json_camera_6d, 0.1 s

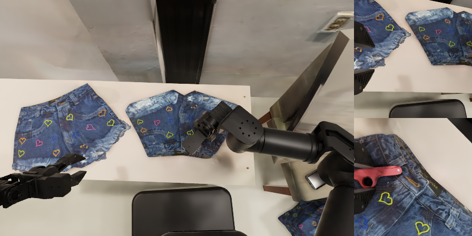R 105 62 894, 0 27 96, -70 -69 19, 37. L -315 157 725, 25 -9 96, 3 100 9, 39. Camera 913, 0 -26 -97
{"right": {"position": [0.105, 0.062, 0.894], "rotation": [-0.710, 0.678, -0.190, -0.704, -0.685, 0.186], "gripper": 0.037}, "left": {"position": [-0.315, 0.157, 0.725], "rotation": [0.966, -0.010, -0.257, 0.033, 0.996, 0.085], "gripper": 0.039}}

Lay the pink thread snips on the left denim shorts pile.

{"right": {"position": [0.106, 0.060, 0.897], "rotation": [-0.710, 0.681, -0.180, -0.704, -0.685, 0.185], "gripper": 0.057}, "left": {"position": [-0.315, 0.157, 0.725], "rotation": [0.966, -0.010, -0.256, 0.033, 0.996, 0.085], "gripper": 0.040}}
